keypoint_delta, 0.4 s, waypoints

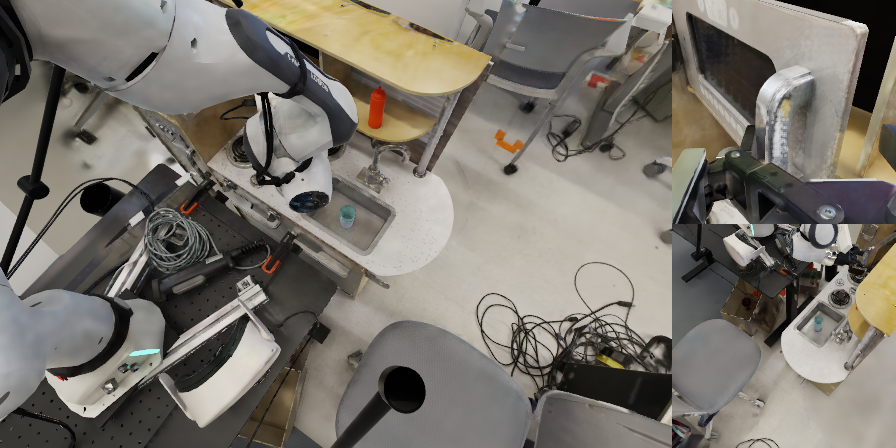R -83 559 561, -11 23 97, 99 -2 12, 88. Camera 888, 0 92 38, 100 0 0

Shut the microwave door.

R531502520503505501504509496
